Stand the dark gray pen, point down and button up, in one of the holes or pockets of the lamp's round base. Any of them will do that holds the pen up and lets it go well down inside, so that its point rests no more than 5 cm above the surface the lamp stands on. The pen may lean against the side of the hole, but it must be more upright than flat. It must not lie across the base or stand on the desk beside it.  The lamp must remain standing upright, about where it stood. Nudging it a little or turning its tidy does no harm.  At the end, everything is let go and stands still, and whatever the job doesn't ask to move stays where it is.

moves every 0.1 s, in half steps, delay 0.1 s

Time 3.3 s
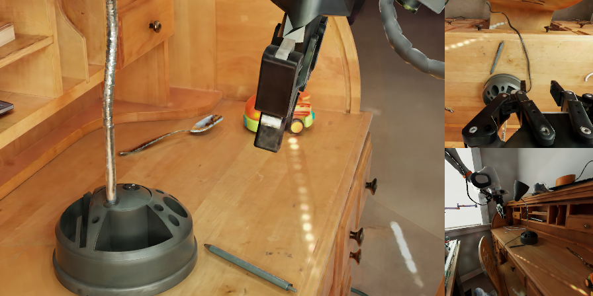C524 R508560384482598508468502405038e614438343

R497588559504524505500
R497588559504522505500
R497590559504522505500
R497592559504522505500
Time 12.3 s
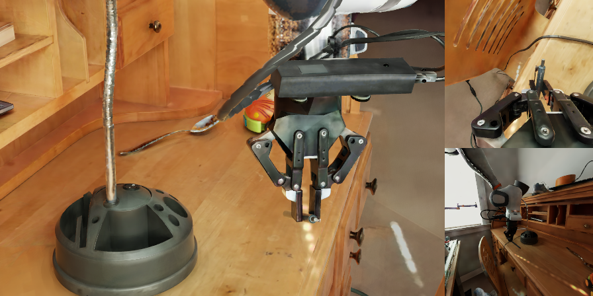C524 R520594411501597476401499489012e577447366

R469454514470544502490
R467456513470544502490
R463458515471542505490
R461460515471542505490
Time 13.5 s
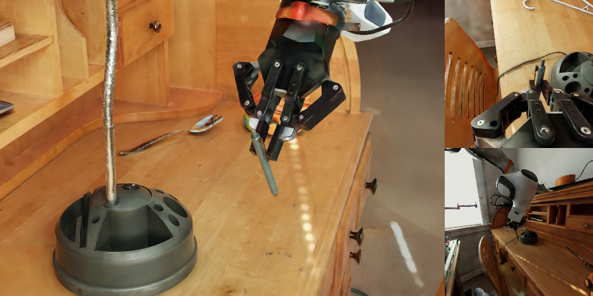C524 R507576412465575444413496549012e580448372

R430468519474542518490
R425472518474540520490
R421478517476538522490
R424484517477536520490
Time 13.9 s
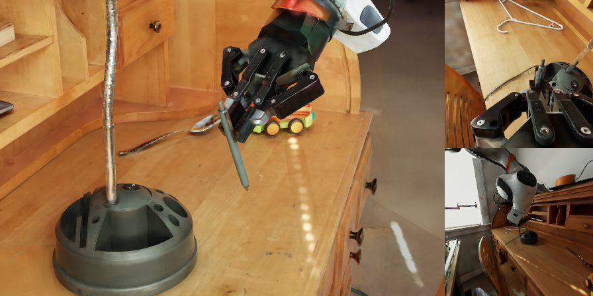C524 R497570414446562444425495566012e580449374

R435492515483528515490
R443500514487522513490
R451504515491516511490
R455506516494514511490
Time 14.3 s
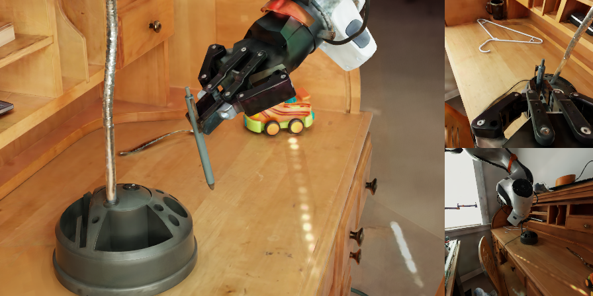C524 R489568414433552447436496577012e579450375

R461508515495512509490
R466508514497510508490
R469510514498508509490
R471508515498508509490
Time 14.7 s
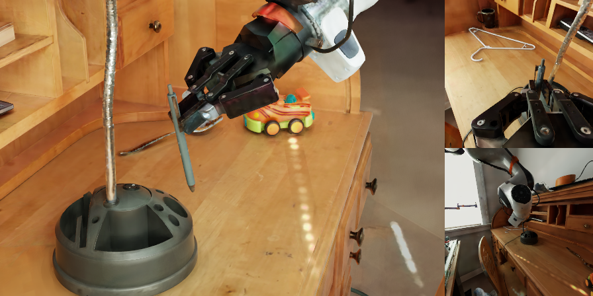C524 R484568415428547449441496581012e577451377

R471510515498508509490
R476510514501506506490
R481510511
R486508512
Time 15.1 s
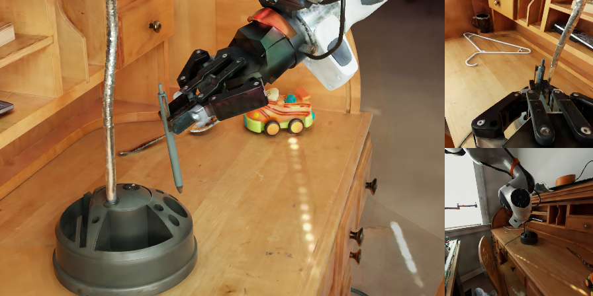C524 R482568415425544451444496583012e576452377

R489508511
R490508513
R491508511
R493508509
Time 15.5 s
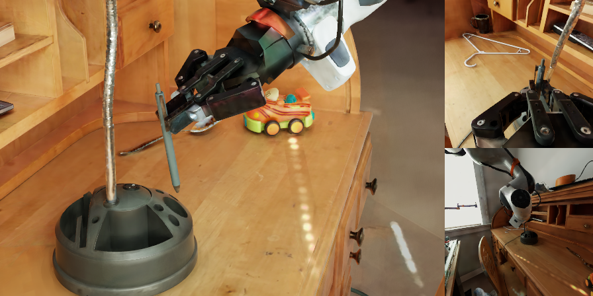C524 R481568415424543451444495583012e576453378

R494508508
R496506505
R498504503
hold
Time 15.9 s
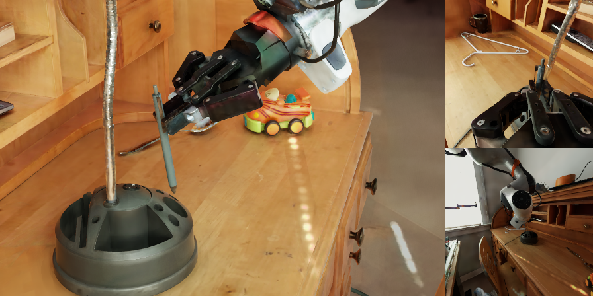C524 R480569416424543452444495583012e575453378

hold
hold
hold
hold
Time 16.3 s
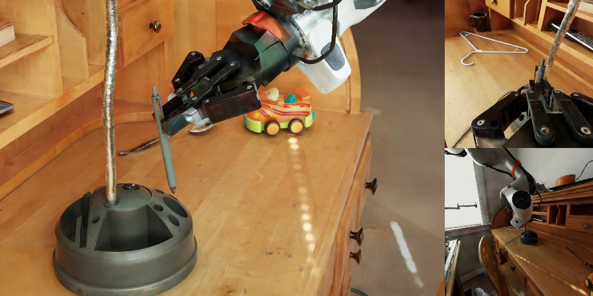C524 R480569417424544452444494583012e575454379

R501504498
R503510500
R503514500
R503520500
R504522501
R503524502
R503524502
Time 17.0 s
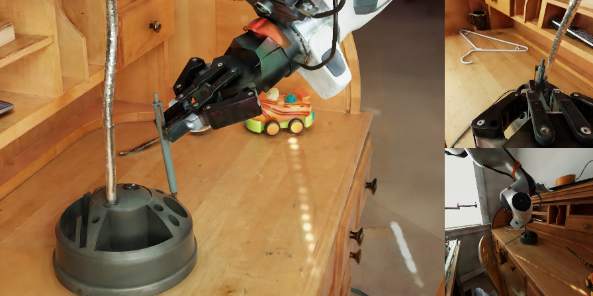C524 R480572416424544452444495583012e574455379

R502524504
R501520506
R501518506
R501518506
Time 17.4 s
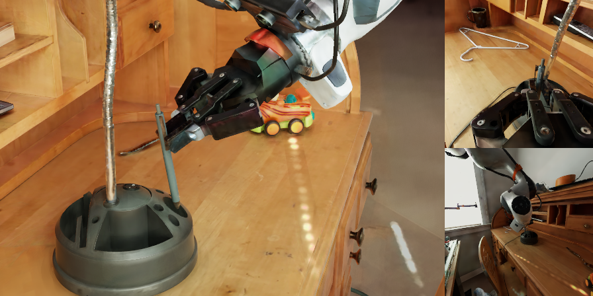C524 R481575416424544452445495583012e573456380

R501520506
R501522506
R501524506
R501520506
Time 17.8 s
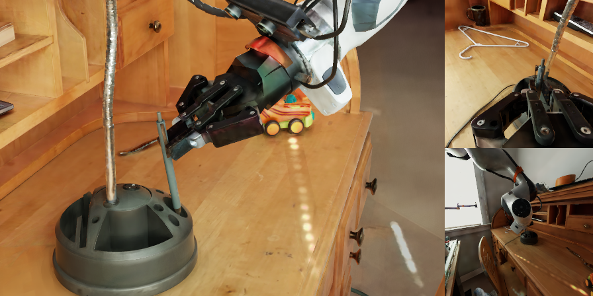C524 R481577417424544452445495583012e572457382

R501520506
R501518506
R499520504
R499520504
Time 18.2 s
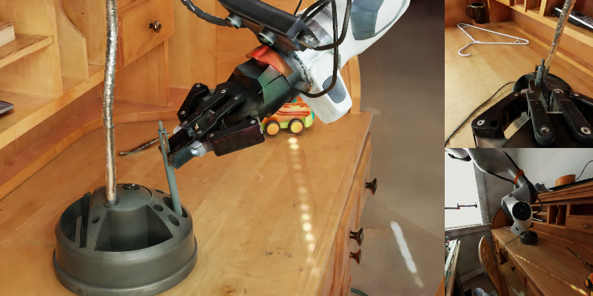C524 R481580417424545452445495583012e571458383

R499522504
R499516504
R501516506
R502516504
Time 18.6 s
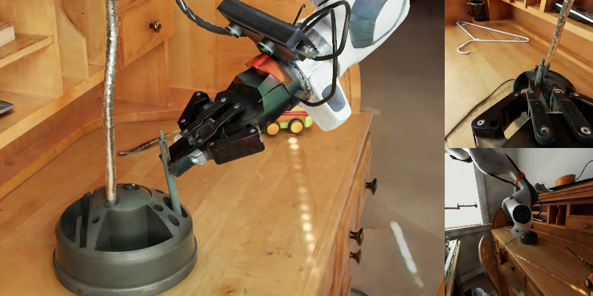C524 R481583418424545452445495583012e570460384

R502514504
R500514503
R500514503
R500512503
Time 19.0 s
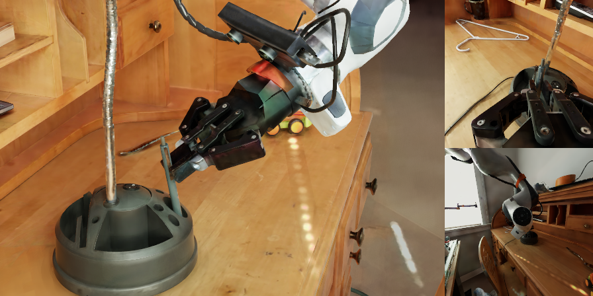C524 R481585418424545452445495583012e569461385

R500512503
R499512504
R499512504
R500514503
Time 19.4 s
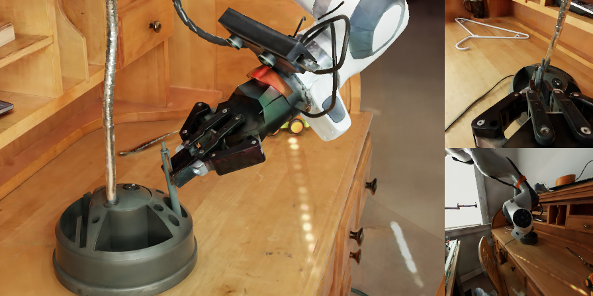C524 R481586418424545453445495583012e569462386

R500516503
R502520501
R502520501
R503520500
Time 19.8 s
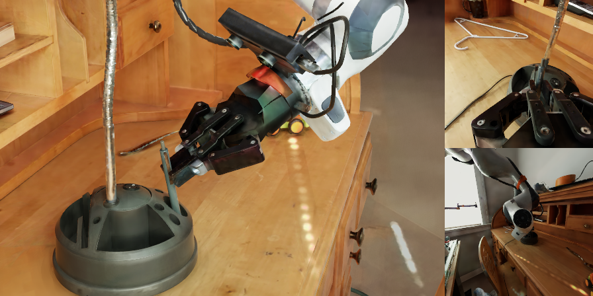C524 R481586419424544453445494583012e569462386

R500500500500500500490
hold
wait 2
R500500500500500500534
R500500500500500500534
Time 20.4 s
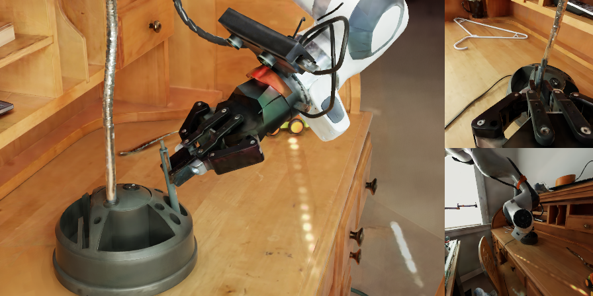C524 R481586419424544453445494583012e569462386

R500500500500500500533
R500500500500500500524
R500500500500500500515
R500500500500500500506
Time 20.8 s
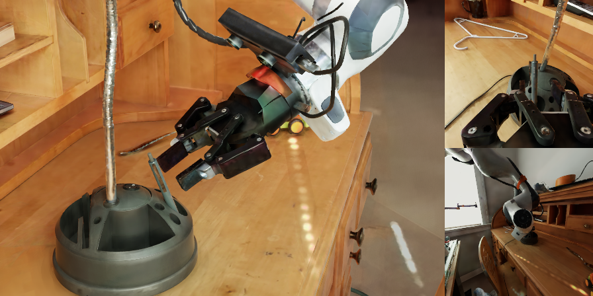C524 R481586419424544453445494583043e569462386

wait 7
R526470515
R551440532
R578410546
R596388549
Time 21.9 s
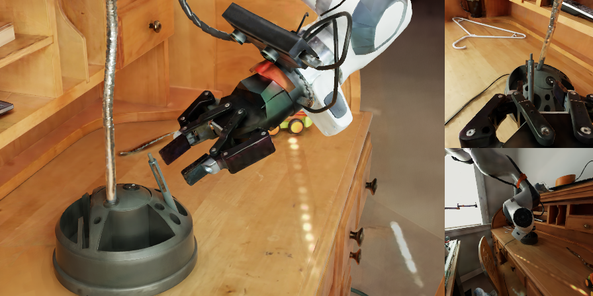C524 R483584422423545454446493584046e570461386

R580408527
R557438501494498498500
R533468480492496497500
R520488470494496495500
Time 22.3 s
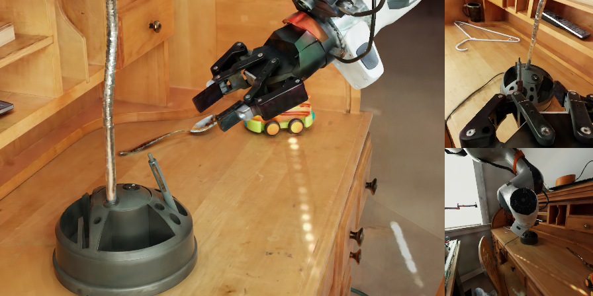C524 R492572431422544456447490584046e577456384

R516494472494496495500
R515494474494496495500
R513490480495496496500
R509490489
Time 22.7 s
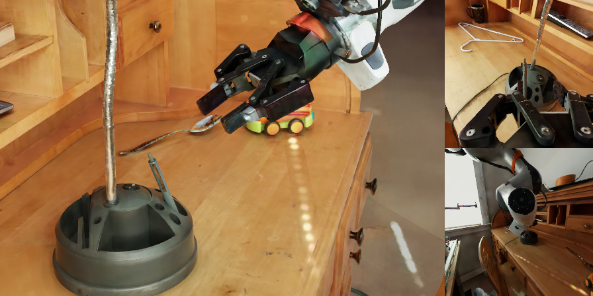C524 R493572427423544453445493583046e578455383

R505490496
R503496500
hold
hold
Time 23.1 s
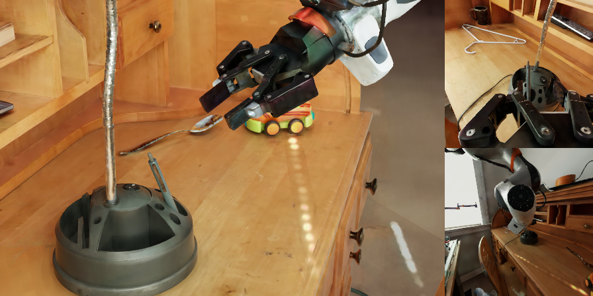C524 R494571427424545453445494583046e579454382

hold
hold
hold
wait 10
R498500503
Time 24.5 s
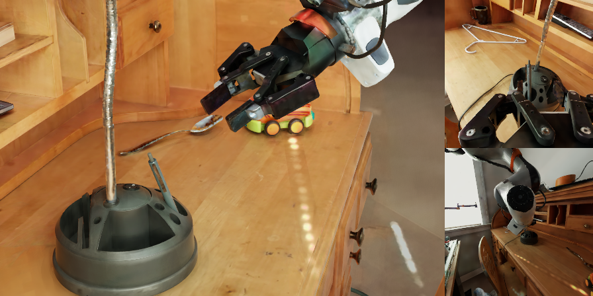C524 R494571427424545453445494583046e578454382

R498498503
R498498503
hold
hold
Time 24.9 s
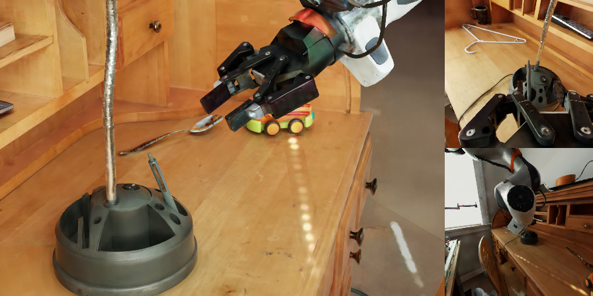C524 R494571427424545453445494583046e578454382

hold
hold
hold
hold
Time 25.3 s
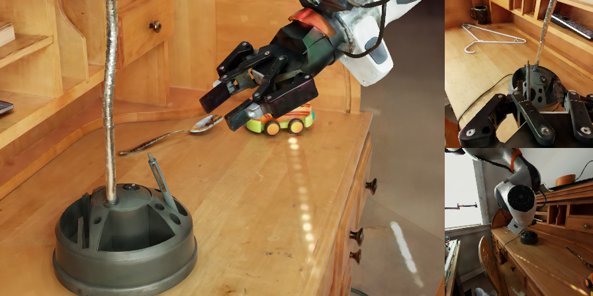C524 R494571427424545453445494583046e578454382

hold
hold
hold
hold
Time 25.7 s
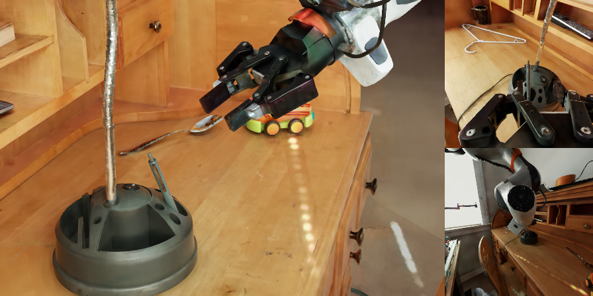C524 R494571427424545453445494583046e578454383

done
